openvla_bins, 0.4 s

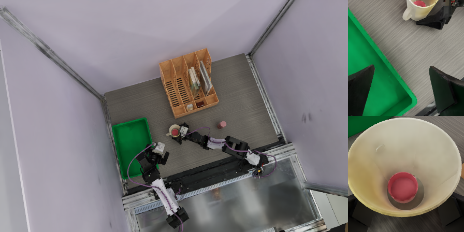R 12 113 1517, -90 -30 32, 37 -91 19, 89. L -95 218 1339, 29 -55 78, 92 38 -8, 89. Camera 1534, 0 -20 -98

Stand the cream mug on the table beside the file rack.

128 128 128 128 127 128 255 128 128 128 128 128 128 254
